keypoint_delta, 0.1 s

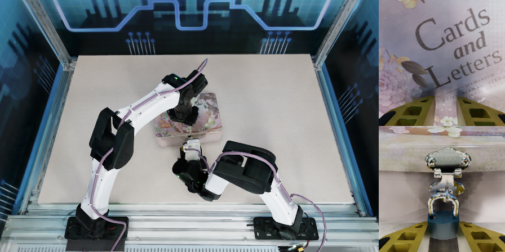R -7 950 458, -11 35 93, 99 -1 12, 23. L -24 869 523, 5 99 13, 95 -1 -32, 19. Camera 967, -1 86 50, 100 1 0

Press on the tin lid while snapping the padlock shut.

R504497500524500503477501497 L499513498499501491490500494
